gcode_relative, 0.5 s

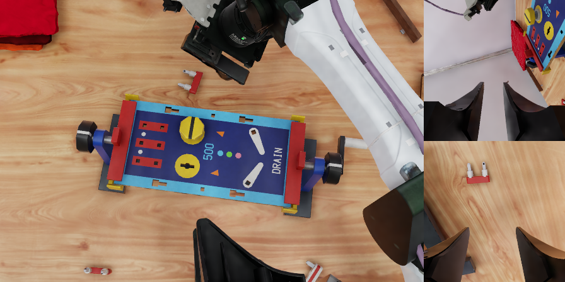R 445 -25 108, 17 41 -90, 93 -38 1, 61. L 170 4 244, 97 10 -24, -25 16 -95, 25. Camera 148 -1 755, 24 0 -97, 0 -100 0

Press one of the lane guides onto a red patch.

T1 G91 G1 X-6.2 Y18.1 Z-25.6 A0.1 B-0.3 C0.5 S61.6
T2 G91 G1 X-0.3 Y0.1 Z0.3 A0.0 B0.0 C0.0 S24.0
